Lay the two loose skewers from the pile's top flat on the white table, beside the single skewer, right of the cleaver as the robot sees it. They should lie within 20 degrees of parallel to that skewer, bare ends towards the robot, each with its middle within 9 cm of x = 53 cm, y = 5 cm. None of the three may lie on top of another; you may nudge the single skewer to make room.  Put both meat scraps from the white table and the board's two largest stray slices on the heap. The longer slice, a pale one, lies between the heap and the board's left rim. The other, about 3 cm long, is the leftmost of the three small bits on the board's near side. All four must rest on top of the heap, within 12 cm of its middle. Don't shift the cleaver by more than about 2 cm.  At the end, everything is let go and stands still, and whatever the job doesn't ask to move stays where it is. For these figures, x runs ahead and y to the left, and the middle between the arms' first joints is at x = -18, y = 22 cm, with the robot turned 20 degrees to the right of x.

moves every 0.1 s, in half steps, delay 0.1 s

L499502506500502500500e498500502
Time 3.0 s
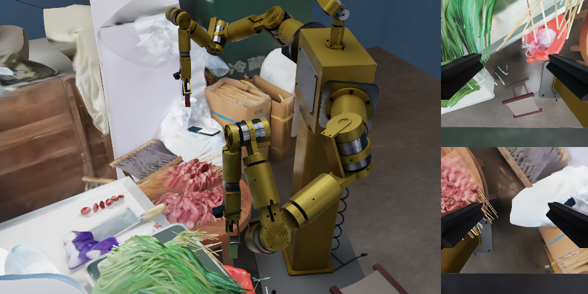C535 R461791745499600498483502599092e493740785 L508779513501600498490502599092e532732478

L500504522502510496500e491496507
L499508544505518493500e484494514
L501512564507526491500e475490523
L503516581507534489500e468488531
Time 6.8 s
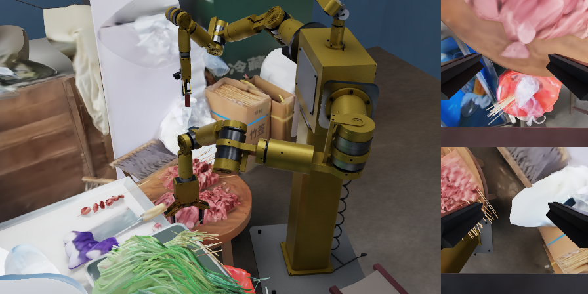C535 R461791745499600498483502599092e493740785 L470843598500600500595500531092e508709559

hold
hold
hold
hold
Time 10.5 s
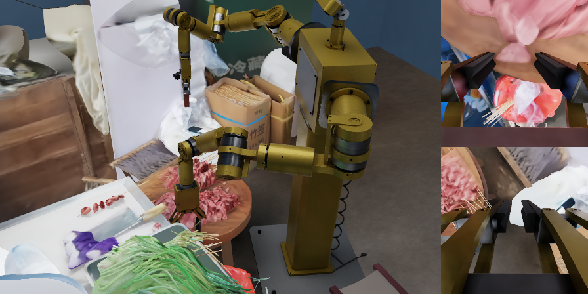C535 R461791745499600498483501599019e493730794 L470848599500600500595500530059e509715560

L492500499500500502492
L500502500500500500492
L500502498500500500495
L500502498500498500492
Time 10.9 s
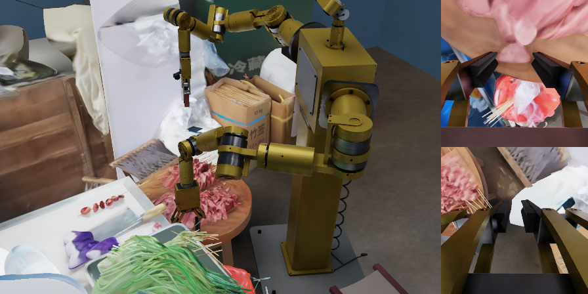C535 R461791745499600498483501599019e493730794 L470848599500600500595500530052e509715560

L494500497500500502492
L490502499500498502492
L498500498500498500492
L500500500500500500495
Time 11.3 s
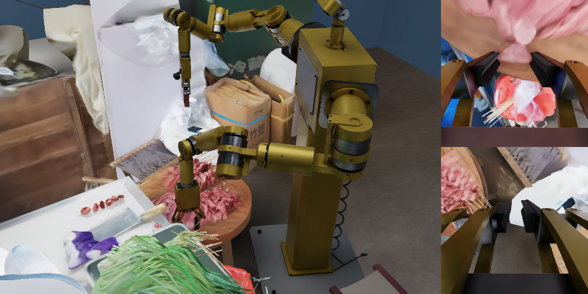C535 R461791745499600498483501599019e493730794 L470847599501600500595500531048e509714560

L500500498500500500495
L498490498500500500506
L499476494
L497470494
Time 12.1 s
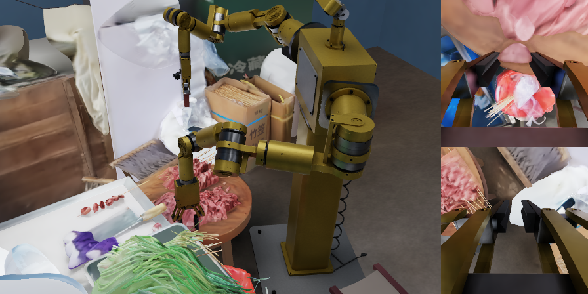C535 R461791745499600498483501599019e493730794 L470842597500600500595500530048e508709558

L498470502
L498470502
L496470504
L496474504
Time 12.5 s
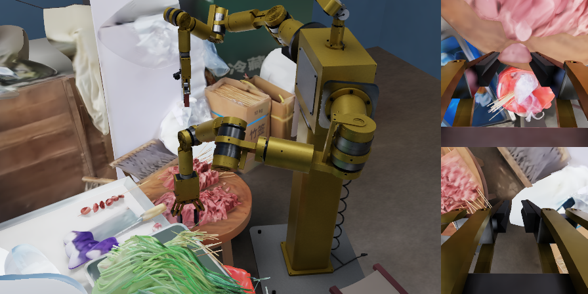C535 R461791745499600498483501599019e493730794 L470835598500600499595500530048e508704557

L498474502
L498472502
L496470502
L496470502
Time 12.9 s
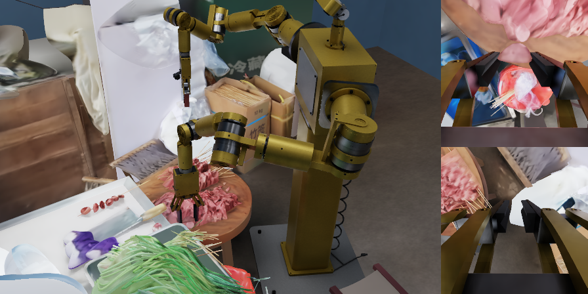C535 R461791745499600498483501599019e493730794 L469830598500600499595500530048e508700556

L498468502
L498470504
L496474504
L498486502
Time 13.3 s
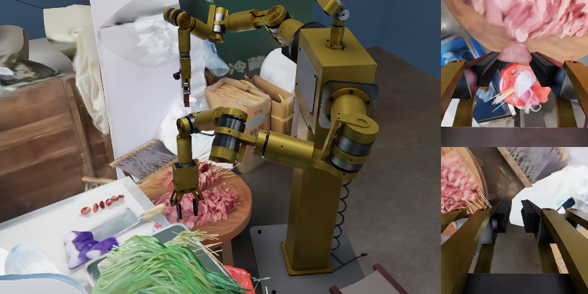C535 R461791745499600498483501599019e493730794 L469824599500600499595500530048e508696556

L498494500
hold
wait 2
L492512537503510506500e504512517
L482532623510530519500e516546558
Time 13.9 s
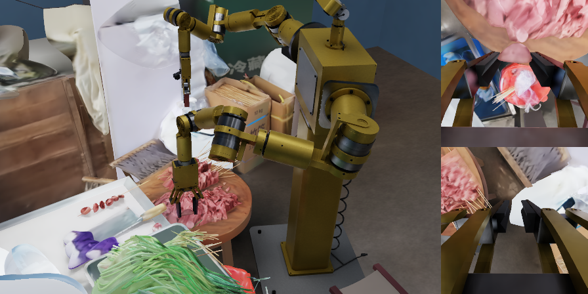C535 R461791745499600498483501599019e493730794 L467823601498600500596502528047e509698559

L496546693515544524500e530572588
L519538667512536517500e530564576
L521518579505516507500e516530536
L514506520
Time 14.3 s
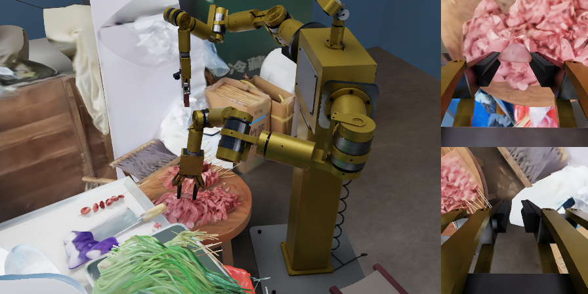C535 R461791745499600498483501599019e493730794 L467830631486598511599513505047e512706569

hold
hold
hold
hold
L500500500500500500514
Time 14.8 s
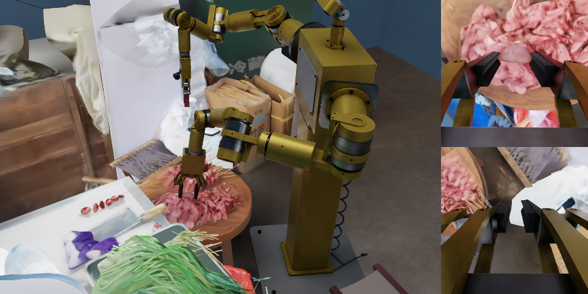C535 R461791745499600498483501599019e493730794 L467830631486598511599514506047e513707570

L500498500500500500513
L500486500500500500509
L500476500
L498470502
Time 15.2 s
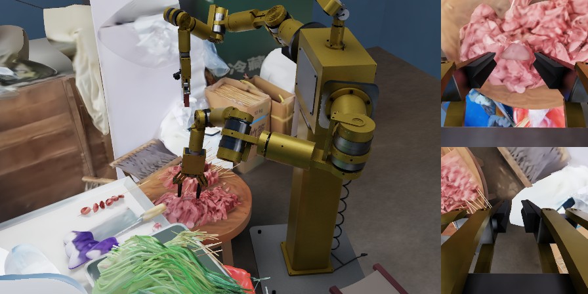C535 R461791745499600498483501599019e493730794 L468828631486598511599513505059e513706569

L498480502
L498492500
Le497506492
Le497508494
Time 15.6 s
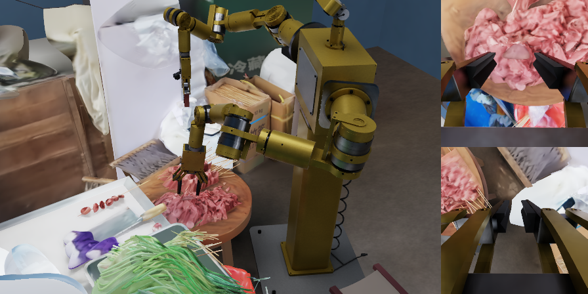C535 R461791745499600498483501599019e493730794 L467825631485598511599514505059e512703569

hold
hold
hold
hold
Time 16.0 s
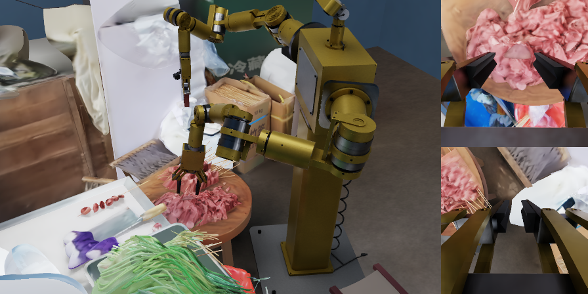C535 R461791745499600498483501599019e493730794 L467825631486598511599514505059e512704567

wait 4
L494494495e499502494
L478476479500496498500e492500479
L457454457500490498500e484500462
L435436432500486498500e480500443
L428426403498484496500e478502429
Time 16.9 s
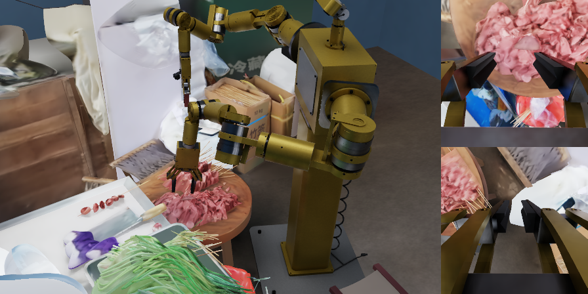C535 R461791745499600498483501599019e493730794 L459816622487599509599512511059e509704560

L426422375498478496500e477502415
L438424358501476492500e480502407
L451432344501476490500e486506410
L469442348501474488500e492508415
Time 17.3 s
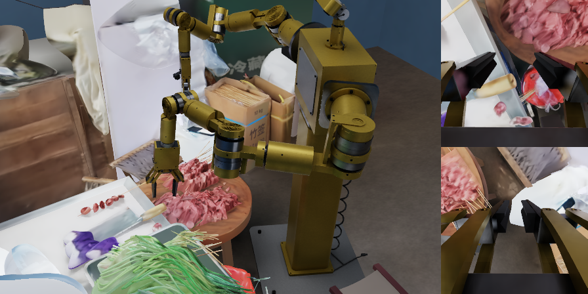C535 R461791745499600498483501599019e493730794 L446800592491599505596507526059e506704544

L488458362501476488500e496506429
L496470395501482490500e498506443
L503484434501490494500e500504468
L500494478e500502484
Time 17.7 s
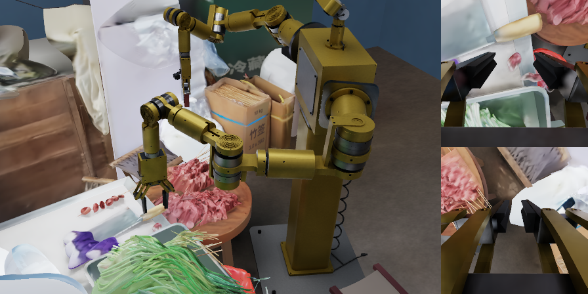C535 R461791745499600498483501599019e493730794 L445793569498600504593501538059e505706532

L500500496
hold
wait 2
L498538498498486498500e500518518
L503608494493462495500e503552543
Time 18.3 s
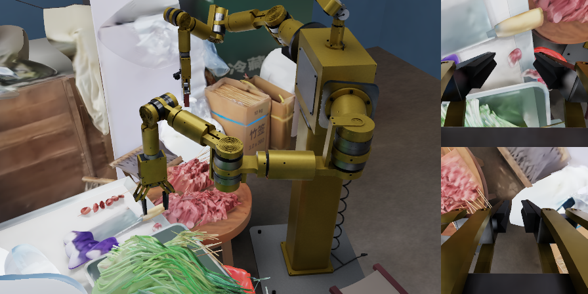C535 R461791745499600498483501599019e493730794 L445796567498600504590500543059e505708532

L509624493491460493500e507560549
L512566499494484495500e505532531
L508516501
hold
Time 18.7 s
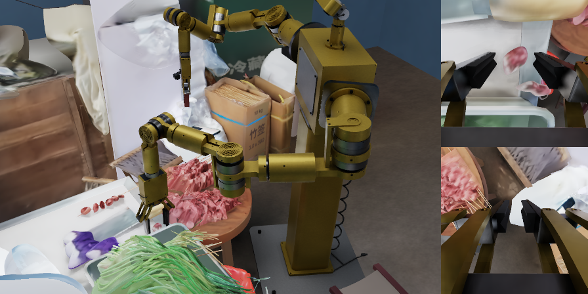C535 R461791745499600498483501599019e493730794 L446812566500600499582500558059e506715537

hold
hold
L500500500500500500495
L500500500500500500495
L500500502500500500492
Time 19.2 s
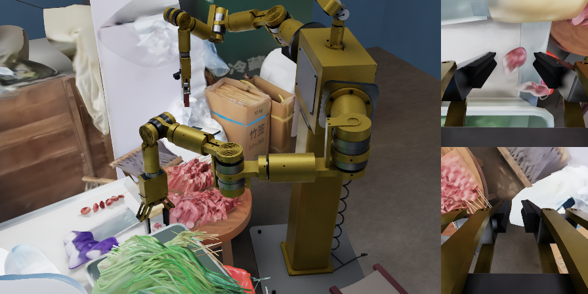C535 R461791745499600498483501599019e493730794 L446812567501600500582500558056e506715537

L500500500500500500492
L500500500500500500492
L500500500500500500492
L500500500500500500492
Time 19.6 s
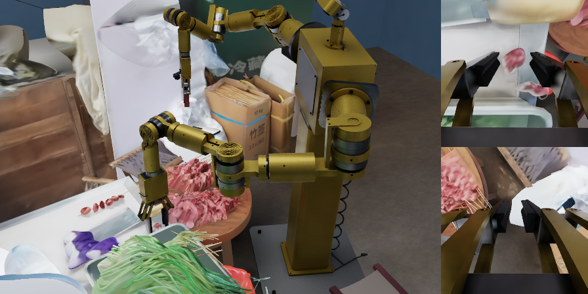C535 R461791745499600498483501599019e493730794 L446811567500600500582500558047e506715537

L500502498500500500492
L500500498500500500492
L500500500500500500492
L498500498500500500492
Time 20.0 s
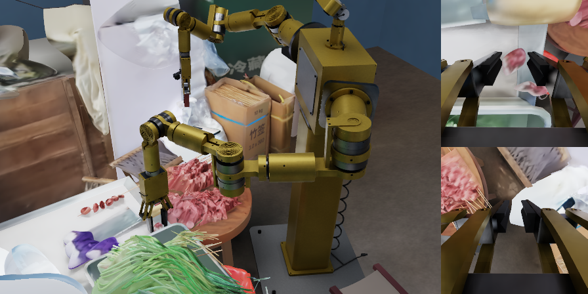C535 R461791745499600498483501599019e493730794 L446811567500600500582500557037e506715537

L500498500500500500492
L500498500500500500492
L500498498500498500492
L500500498500500500492
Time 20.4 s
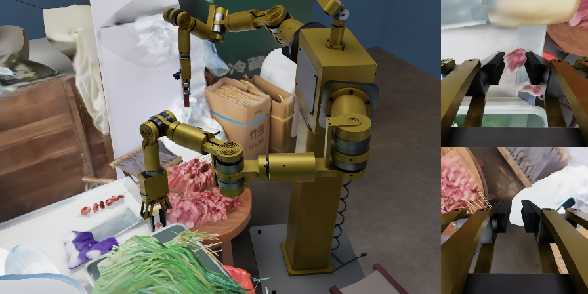C535 R461791745499600498483501599019e493730794 L446810567500600500582500558030e506714537

L500500498500500500492
L500500498500500500495
L500500500500500500495
L500488500500500500506
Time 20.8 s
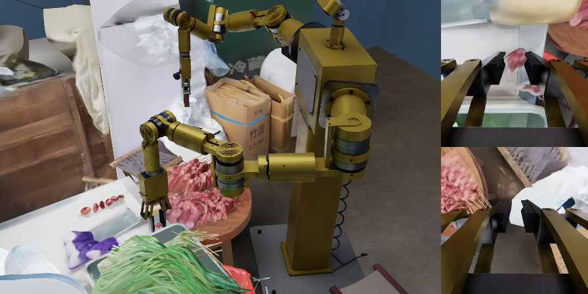C535 R461791745499600498483501599019e493730794 L446810567500600500582500558029e506714537

L502476500
L500474502
L500474504
L501472506
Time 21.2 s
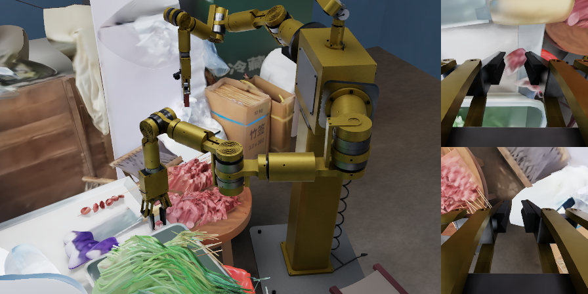C535 R461791745499600498483501599019e493730794 L447807567500600500582500557029e506712536

L501472508
L501472508
L501472508
L501472508
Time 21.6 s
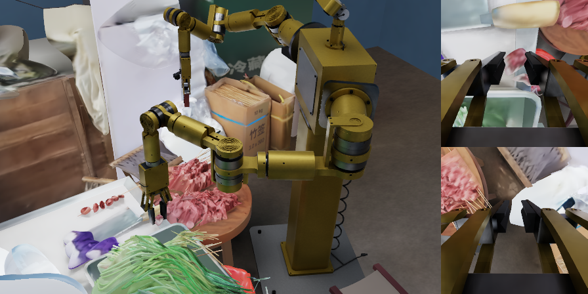C535 R461791745499600498483501599019e493730794 L447801568500600500582500558029e505709536

L503470508
L501482506
L499482506
L503476506
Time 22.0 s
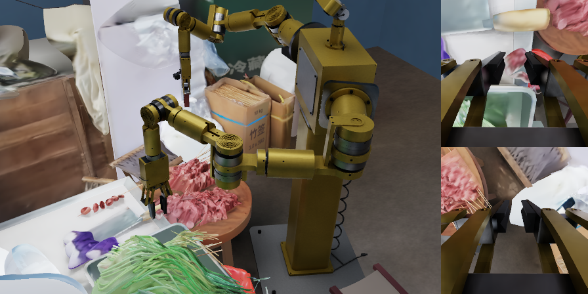C535 R461791745499600498483501599019e493730794 L448796569500600500582500558029e505707536

L503472508
L501472508
L501472510
L503470510
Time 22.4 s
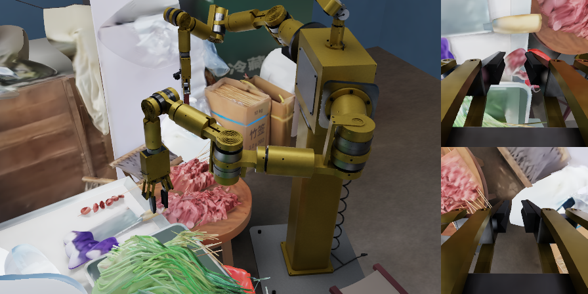C535 R461791745499600498483501599019e493730794 L449791571500600500582500558029e505704537

L503470508
L499482506
L500494504
hold
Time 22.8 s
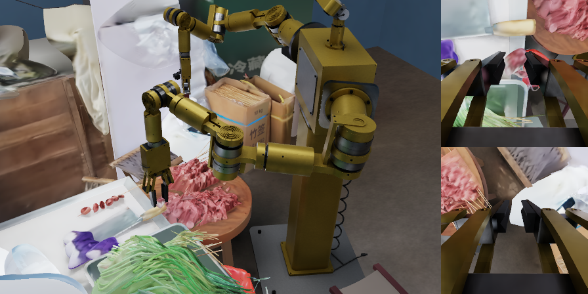C535 R461791745499600498483501599019e493730794 L449787572500600500582500558029e505702539

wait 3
L509518531500506502500e500510514
L536562613500524504500e505536547
L587608705504546502500e512562586
L646624758510558501500e523578601
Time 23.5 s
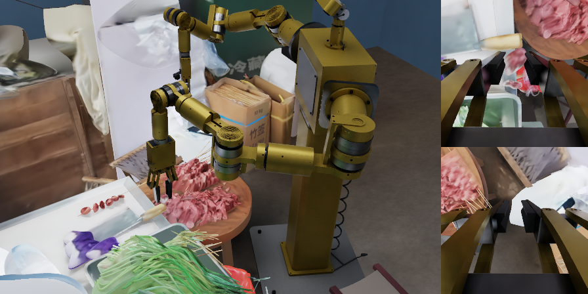C535 R461791745499600498483501599019e493730794 L456797595497600501590502544029e507708546

L674606743514554498500e530574590
L643566663513538495500e523550559
L569526566506516497500e512522521
L517506512
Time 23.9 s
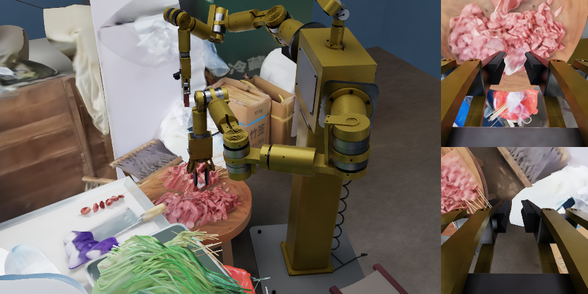C535 R461791745499600498483501599019e493730794 L483813631500600510598498517029e511718560

hold
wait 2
L493532507499502506500e506520505
L481596524500506516500e520560516
L490640537502514520500e534588524
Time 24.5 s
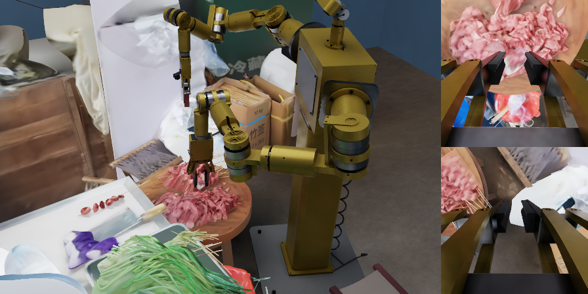C535 R461791745499600498483501599019e493730794 L478820633493599511599505516029e513723561

L506616535500514514500e532572520
L517554514500506504500e517534510
L510514503
L504502500
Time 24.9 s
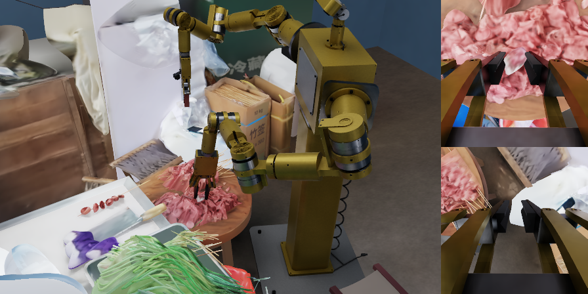C535 R461791745499600498483501599019e493730794 L479835637487599511599512510029e517733565

hold
hold
L500500500500500500540
L500498500500500500540
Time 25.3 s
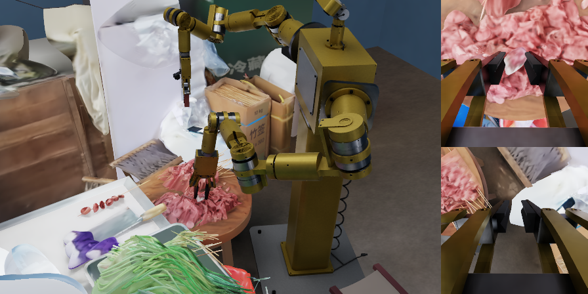C535 R461791745499600498483501599019e493730794 L479835637487599511599512510040e517733564

L500486500500500500540
L500476500500500500531
L500472502500500500518
L498470502500500500508
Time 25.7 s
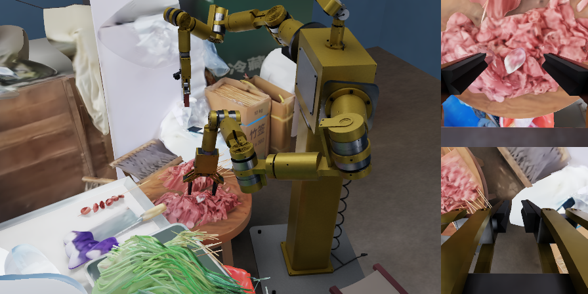C535 R461791745499600498483501599019e493730794 L480832637488599511599511510089e516731564

L498482502
L498482502
L500474500e489476493
L498470500e489472493
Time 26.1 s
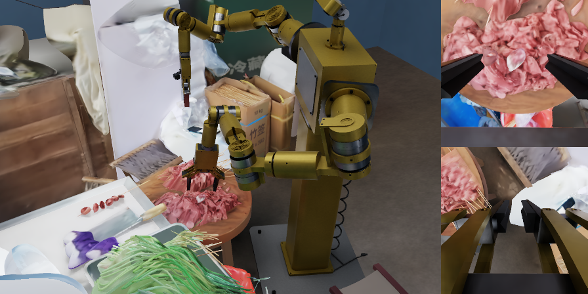C535 R461791745499600498483501599019e493730794 L480828638488599511599511510090e515729564

L494468497
L498480500
L498494502
hold
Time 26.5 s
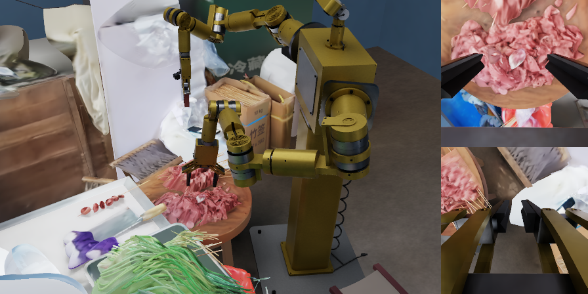C535 R461791745499600498483501599019e493730794 L480824638488599511599511510090e513725562

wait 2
L490492479498498500500e494498485
L466470424494492497500e481490456
L439440360488484497500e469478420
L425410308484478496500e466468391
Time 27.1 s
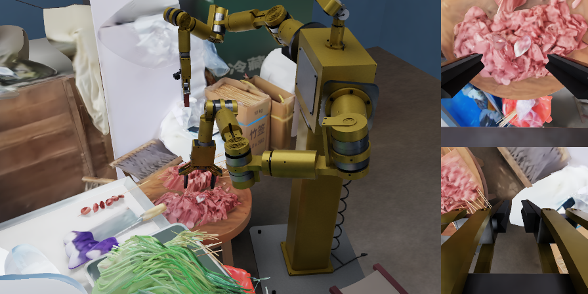C535 R461791745499600498483501599019e493730794 L474818622489599505598510515090e510723553

L429390279485476494500e472464372
L443380276491476495500e483462365
L463384293492478497500e494466373
L481404331492482499500e503472402
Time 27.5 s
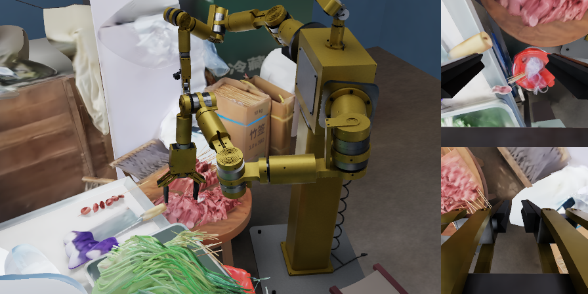C535 R461791745499600498483501599019e493730794 L463794576494600494595508530090e506717531

L492440394496488500500e505482438
L496476461e503492474
L497494492
hold
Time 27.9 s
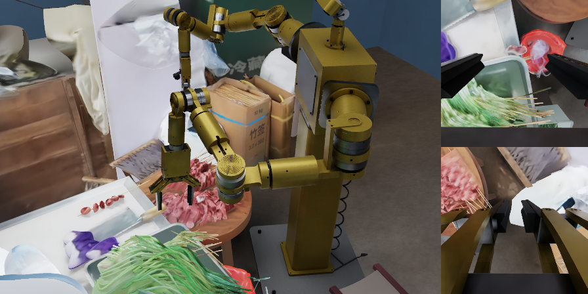C535 R461791745499600498483501599019e493730794 L462786562494599492593508535090e507715521

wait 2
L494546499500494500500e504526496
L485630494500486500500e513570495
L493648487500486498500e517580496
L507582491498492496500e510544497
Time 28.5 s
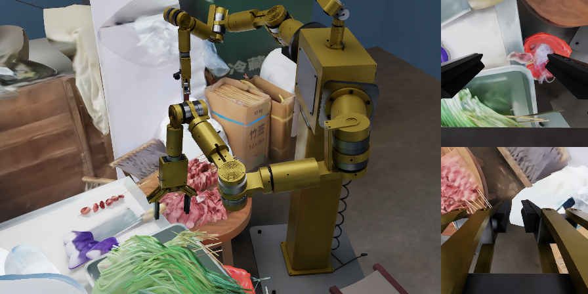C535 R461791745499600498483501599019e493730794 L459805562494599492591509540090e508720521

L511524493
hold
hold
hold
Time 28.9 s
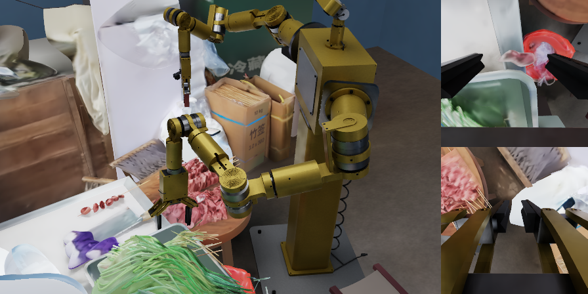C535 R461791745499600498483501599019e493730794 L460808561495599491590508542090e509725520

L500512500e502508496
L498536496e507520495
L499542494e507522493
L502524496e505512494
L502506498
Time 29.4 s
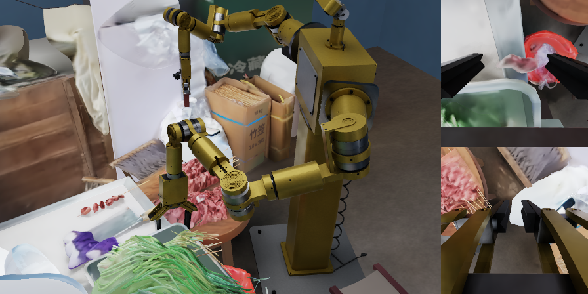C535 R461791745499600498483501599019e493730794 L459813561495599491590508542090e509727520

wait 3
Le501502494
L500500496e501502492
L500500496e503502492
Le501502494
